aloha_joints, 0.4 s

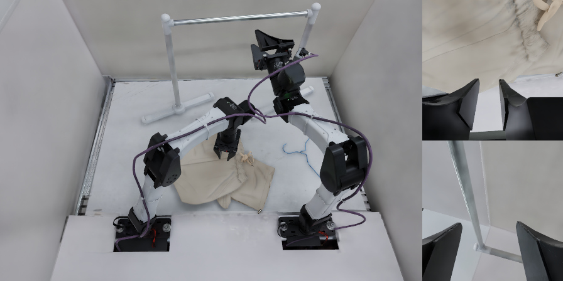R joints 19 99 80 37 8 85, 515 -109 427, 94 19 30, 30 2 -95, 72. L joints -50 121 116 -83 -2 -34, 237 -1 135, 4 -1 -100, -28 -96 0, 25. Camera -161 47 956, 49 0 -87, -1 -100 -1
[-0.878, 2.116, 2.027, -1.441, -0.031, -0.590, 0.29, 0.338, 1.722, 1.394, 0.647, 0.140, 1.477, 0.82]

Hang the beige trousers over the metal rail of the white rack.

[-0.893, 2.148, 2.074, -1.504, -0.005, -0.571, 0.27, 0.345, 1.745, 1.443, 0.695, 0.206, 1.482, 0.83]
